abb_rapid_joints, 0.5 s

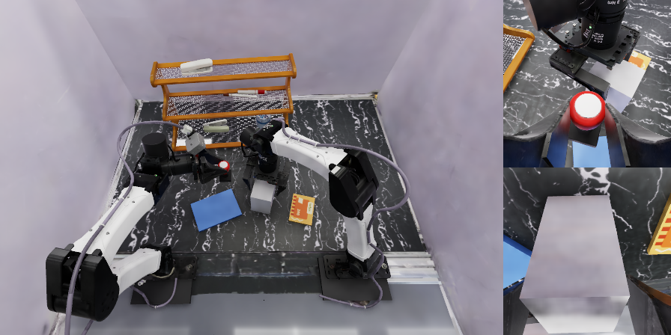R joints 45 117 99 -72 -1 60, 242 -18 93, -1 0 -100, -25 -97 0, 91. L joints -10 63 39 3 62 15, 257 111 222, 28 -95 -17, -95 -29 6, 35. Camera -128 12 853, 51 1 -86, 0 -100 -2
T_ROB_R: MoveAbsJ [45.1,117.1,98.9,-71.9,-0.5,59.7], vmax, fine, tool0;
T_ROB_R: g_MoveTo 90.8;
T_ROB_L: MoveAbsJ [-10.3,63.2,39.2,2.7,61.8,14.9], vmax, fine, tool0;
T_ROB_L: g_MoveTo 34.6;

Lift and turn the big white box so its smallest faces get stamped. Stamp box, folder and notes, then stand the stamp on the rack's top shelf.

T_ROB_R: MoveAbsJ [46.5,116.0,111.0,-83.5,2.6,60.8], vmax, fine, tool0;
T_ROB_R: g_MoveTo 91.8;
T_ROB_L: g_MoveTo 0.0;
